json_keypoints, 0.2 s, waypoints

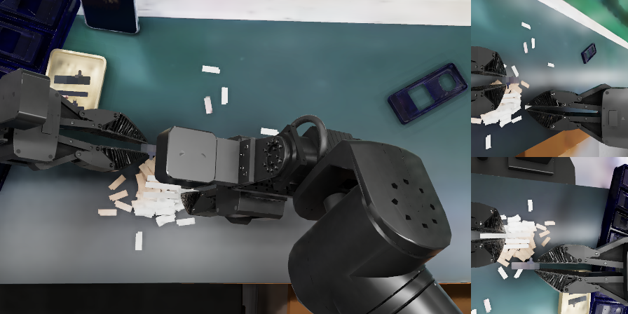R 263 -194 51, 2 48 -88, 100 -4 0, 5. L 314 -131 54, -3 -80 -61, -100 4 0, 9. Camera 156 -209 850, 18 -5 -98, 1 -100 5
{"right": {"points": [260.1, -250.7, 156.1, 250.1, -193.0, 50.6, 275.4, -194.1, 50.6]}, "left": {"points": [317.5, -35.8, 126.7, 299.0, -130.6, 54.1, 328.4, -131.8, 54.1]}}

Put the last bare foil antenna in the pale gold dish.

{"right": {"points": [259.0, -235.8, 159.0, 251.2, -182.1, 51.5, 271.2, -182.8, 51.6]}, "left": {"points": [328.1, -24.3, 128.9, 312.4, -118.1, 54.8, 336.1, -119.1, 54.8]}}
